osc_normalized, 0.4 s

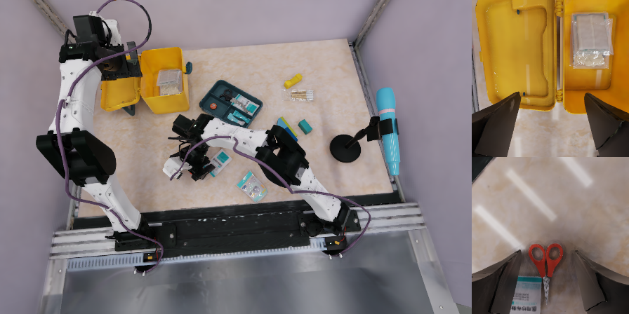R 213 141 18, -46 45 -76, 70 71 0, 72. L 520 329 191, 62 2 -78, 4 -100 0, 84. Camera -36 -3 840, 34 -1 -94, -8 -100 -2

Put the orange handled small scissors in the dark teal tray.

[0.007, 0.005, 0.005, 0.017, -0.011, 0.002, 0.34, 0.000, 0.000, 0.000, 0.000, 0.000, 0.000, -0.83]
